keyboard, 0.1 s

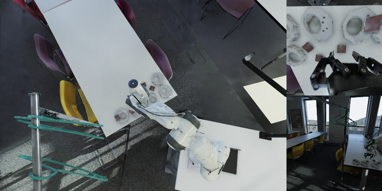R -67 1370 360, 1 100 1, -86 1 -52, 74. Camera 1442, 0 97 26, 100 0 0

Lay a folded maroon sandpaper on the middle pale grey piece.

> d1
